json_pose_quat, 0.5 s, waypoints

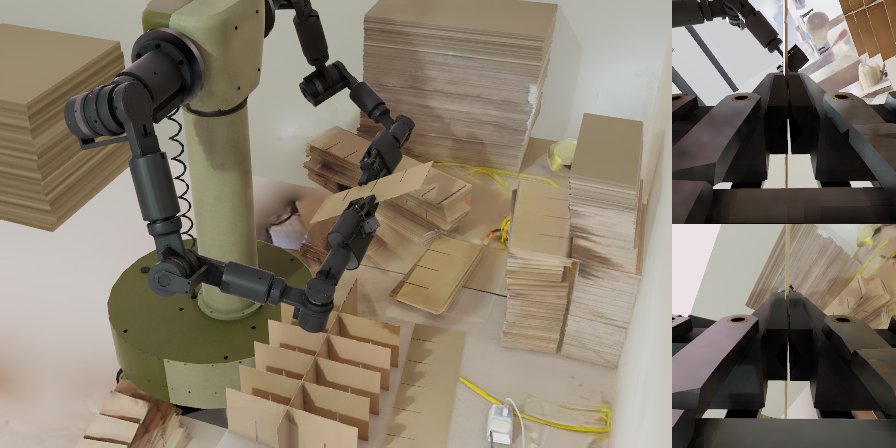R 420 -65 396, -2 100 -2, 50 0 -86, 1. L 365 64 364, 0 -100 0, 50 0 -87, 1. Camera 873 -1534 1388, -28 78 -56, 94 34 0
{"right": {"position": [0.420, -0.065, 0.396], "rotation": [0.679, -0.686, -0.193, -0.177], "gripper": 0.001}, "left": {"position": [0.365, 0.064, 0.364], "rotation": [0.181, 0.184, 0.682, -0.684], "gripper": 0.001}}

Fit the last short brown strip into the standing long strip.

{"right": {"position": [0.421, -0.067, 0.396], "rotation": [0.678, -0.686, -0.194, -0.178], "gripper": 0.000}, "left": {"position": [0.367, 0.079, 0.365], "rotation": [0.184, 0.180, 0.683, -0.684], "gripper": 0.035}}
